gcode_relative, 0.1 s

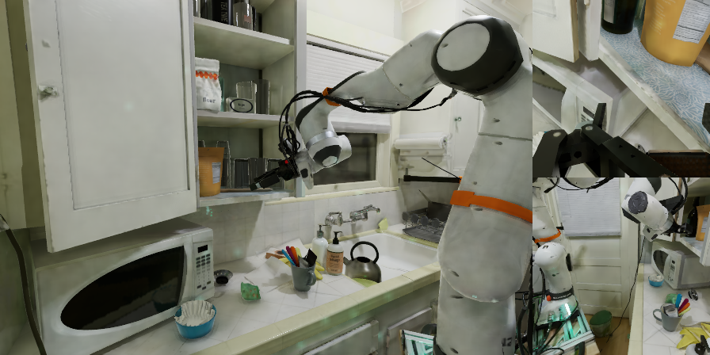R 565 -243 411, 90 21 -39, 28 -95 13, 88. Camera 170 557 519, 39 -92 -9, -92 -39 0

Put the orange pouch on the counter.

G91 G1 X18.6 Y-8.2 Z8.2 A0.6 B0.4 C0.3 S88.0
